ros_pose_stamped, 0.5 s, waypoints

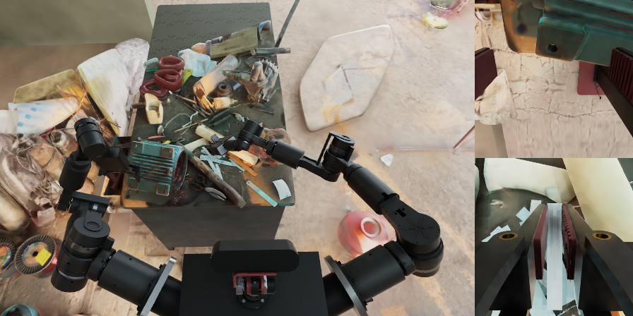R 620 157 43, 50 41 -76, 65 -76 1, 11. L 376 463 181, 1 1 -100, 0 -100 -1, 86. Camera -141 22 1213, 51 1 -86, -2 -100 -2
right_pose: {position: {x: 0.6198, y: 0.1571, z: 0.0428}, orientation: {x: -0.881, y: -0.324, z: -0.324, w: 0.116}}
right_gripper: {position: 0.0115}
left_pose: {position: {x: 0.3756, y: 0.4633, z: 0.1806}, orientation: {x: -1.000, y: -0.001, z: -0.006, w: 0.003}}
left_gripper: {position: 0.0856}

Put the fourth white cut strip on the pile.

right_pose: {position: {x: 0.6221, y: 0.1604, z: 0.0386}, orientation: {x: -0.882, y: -0.322, z: -0.324, w: 0.118}}
right_gripper: {position: 0.0231}
left_pose: {position: {x: 0.3756, y: 0.4633, z: 0.1804}, orientation: {x: -1.000, y: -0.002, z: -0.005, w: 0.003}}
